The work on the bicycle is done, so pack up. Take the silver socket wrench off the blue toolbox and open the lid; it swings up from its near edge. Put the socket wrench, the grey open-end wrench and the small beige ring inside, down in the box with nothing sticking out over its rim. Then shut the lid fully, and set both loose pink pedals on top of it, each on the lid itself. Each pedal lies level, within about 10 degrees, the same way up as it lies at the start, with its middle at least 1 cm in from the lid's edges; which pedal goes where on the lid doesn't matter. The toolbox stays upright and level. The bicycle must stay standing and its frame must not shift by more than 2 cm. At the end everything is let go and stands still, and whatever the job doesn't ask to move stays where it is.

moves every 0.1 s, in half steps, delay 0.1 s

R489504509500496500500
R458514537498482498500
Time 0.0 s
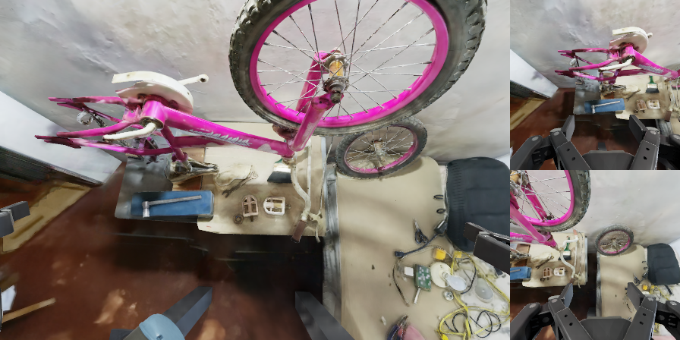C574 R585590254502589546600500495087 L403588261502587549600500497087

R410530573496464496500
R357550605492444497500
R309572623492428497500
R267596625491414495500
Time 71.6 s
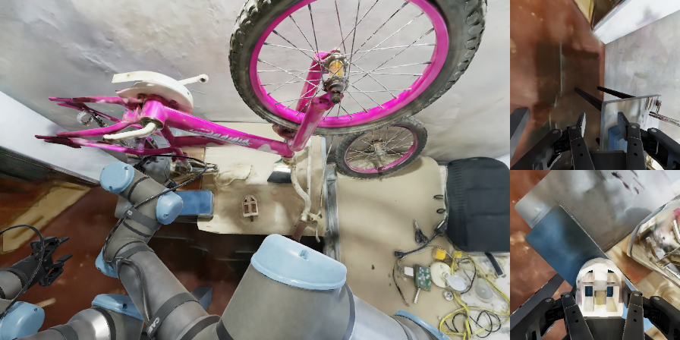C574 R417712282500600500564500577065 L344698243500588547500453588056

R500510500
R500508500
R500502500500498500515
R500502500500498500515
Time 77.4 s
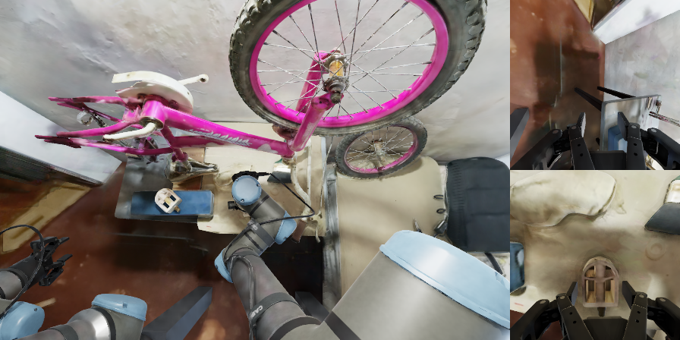C574 R491726278500600501599500513074 L344698243500588547500453588056

R500512500
R500510500
R500510500
R500508500
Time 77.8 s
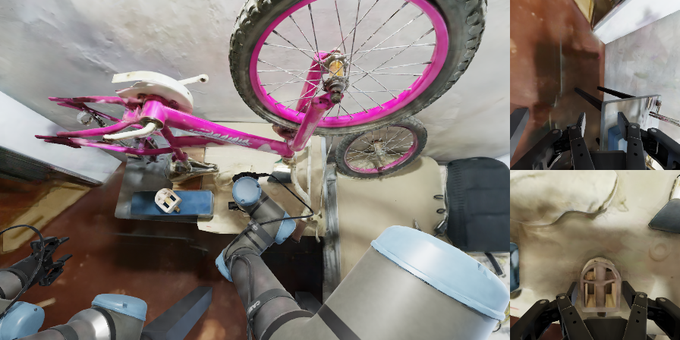C574 R491728278500600501599500513074 L344698243500588547500453588056

R500504500502500500460
R498500502502500500460
R500500500500500500460
R500498498500500500460
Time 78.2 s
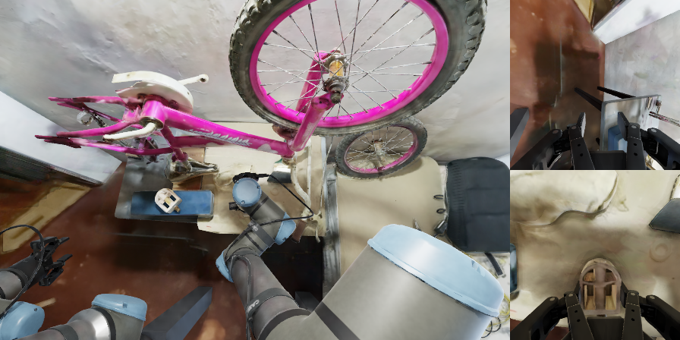C574 R491729279500600502599500513058 L344698243500588547500453588056

R500498498500498500460
R500500498500500500460
R500488498
R498478498
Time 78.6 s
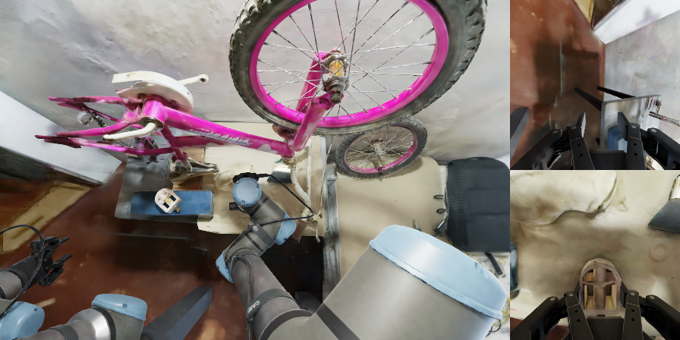C574 R491729278500600502599500513058 L344698243500588547500453588056

R498470498
R498470500
R500470500
R500470500
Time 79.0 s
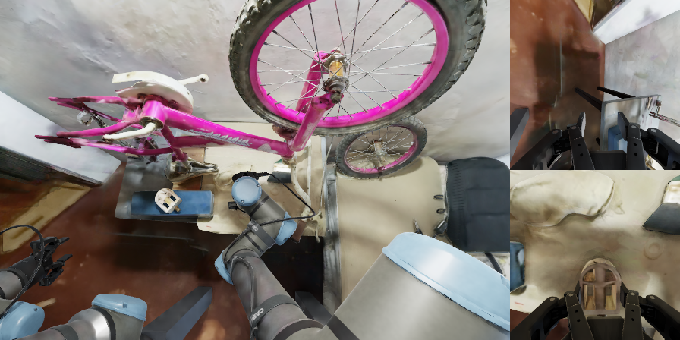C574 R491723278500600502599500513058 L344698243500588547500453588056

R500482500
R500492500
hold
hold
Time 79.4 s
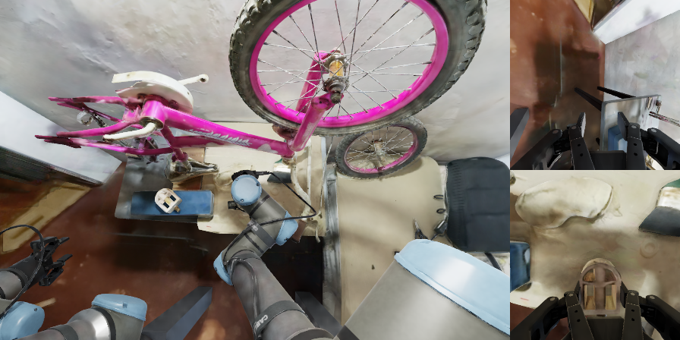C574 R491721278500600502599500513058 L344698243500588547500453588056

R464476504
R396430510500502500490
R366406509500504500490
R410434504
R472478499
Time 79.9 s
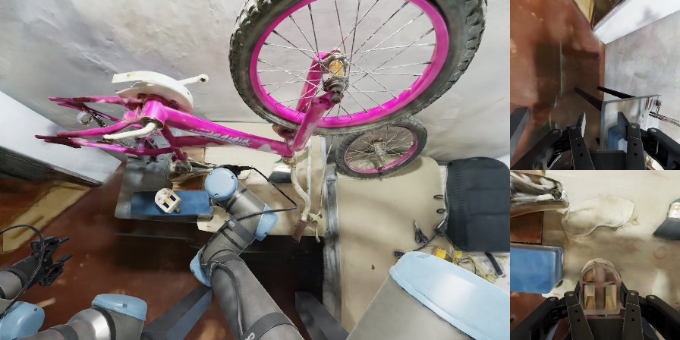C574 R476710280500600502599500511058 L344698243500588547500453588056

hold
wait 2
R480496504500504500490
R431490510500510500490
R373482515500520500490
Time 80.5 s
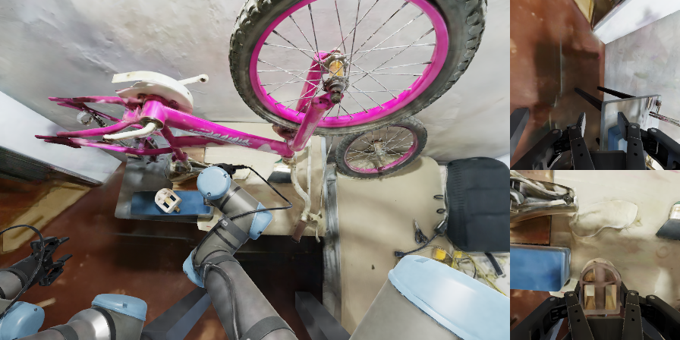C574 R472709280500600502600500509058 L344698243500588547500453588056

R338478511500524500490
R346476506500524500490
R389484499500516500490
R447494498500508500490
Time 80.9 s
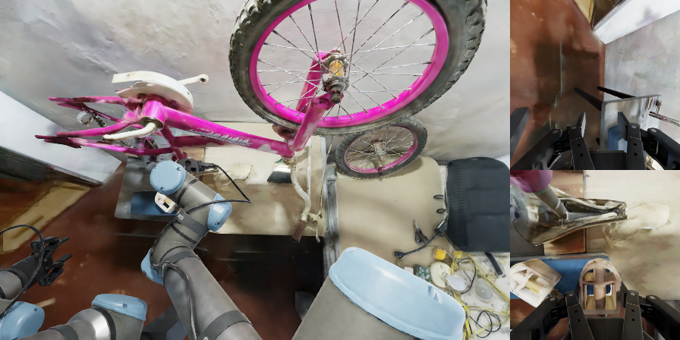C574 R443704282500600502600500495058 L344698243500588547500453588056

R488502497
hold
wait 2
R502510500
R502518502
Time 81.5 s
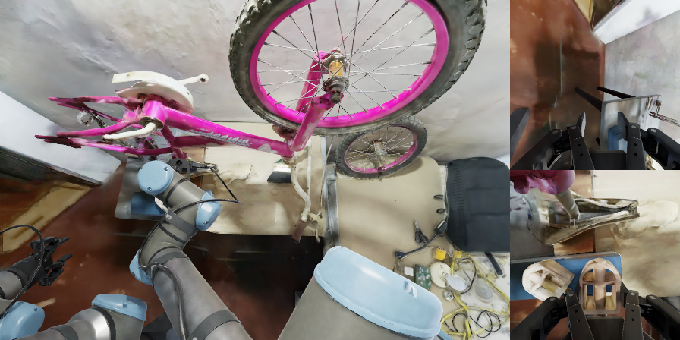C574 R441704282500600502600500494058 L344698243500588547500453588056

R502526504
R502528504
R502526504
R500526502
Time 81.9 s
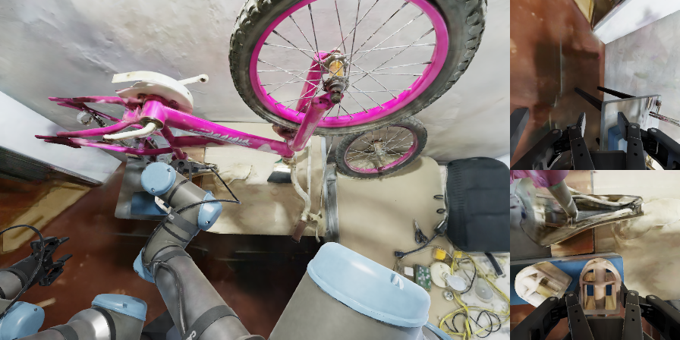C574 R442708282500600502600500494058 L344698243500588547500453588056

R502522502
R502518502
R502510502
R502508500
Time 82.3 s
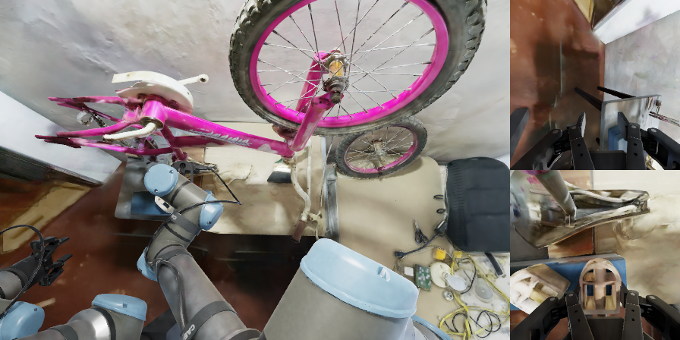C574 R442712282500600502600500494058 L344698243500588547500453588056

R500504500500500500515
R500502500500500500515
R500500500500500500515
R500500500500500500509
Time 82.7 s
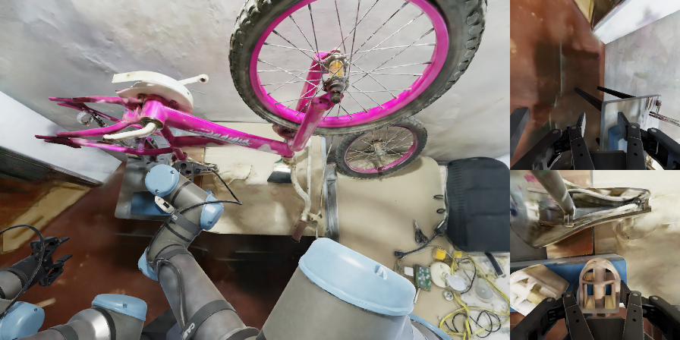C574 R442713282500600502600500494068 L344698243500588547500453588056

R500488502
R500478502
R500468500
R498466500
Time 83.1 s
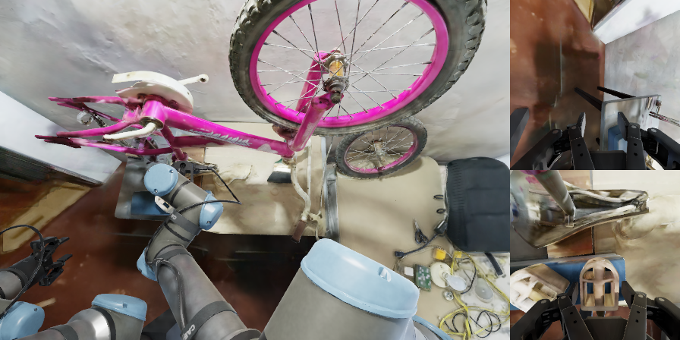C574 R442710282500600502600500494072 L344698243500588547500453588056

R500466498
R500466496
R499466494
R499468492
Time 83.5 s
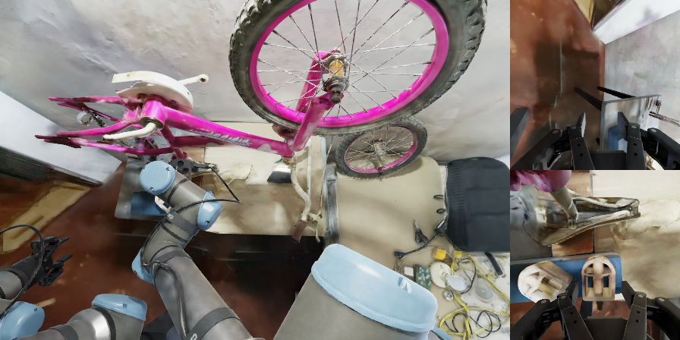C574 R442704282500600502600500494072 L344698243500588547500453588056

R499470490
R499470490
R499470490
R499468490
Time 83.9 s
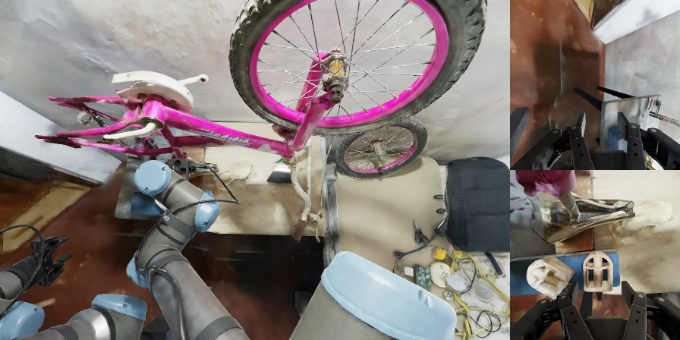C574 R442700280500600502600500494072 L344698243500588547500453588056

R499470488
R501470488
R501480492
R500490496
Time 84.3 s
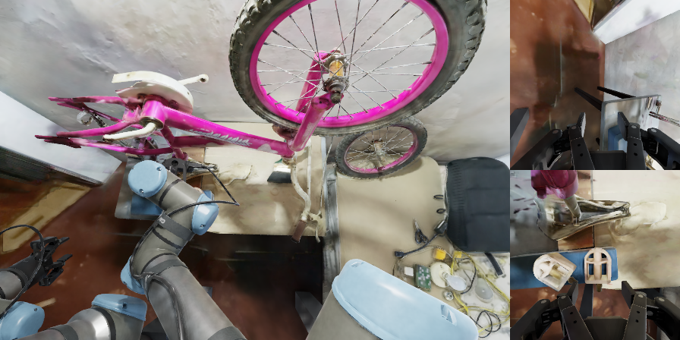C574 R442695279500600502600500494072 L344698243500588547500453588056

hold
hold
hold
hold
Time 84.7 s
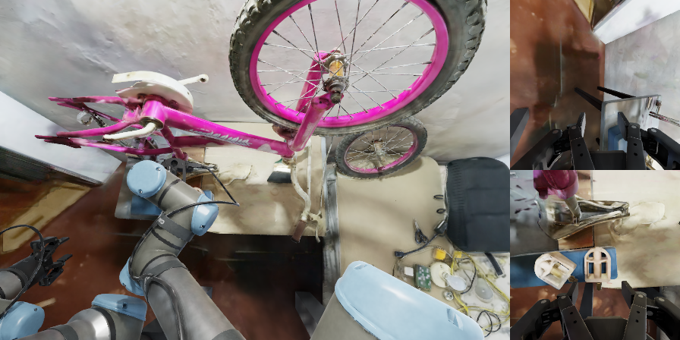C574 R442694279500600502600500494072 L344698243500588547500453588056

hold
hold
hold
hold
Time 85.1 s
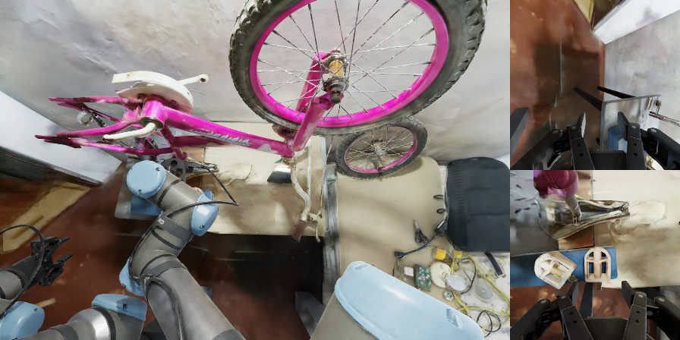C574 R442694278500600502600500494072 L344698243500588547500453588056

hold
hold
hold
hold
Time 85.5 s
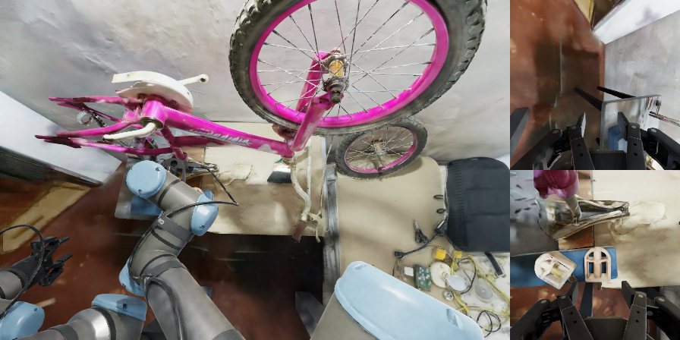C574 R442694278500600502600500494072 L344698243500588547500453588056

done
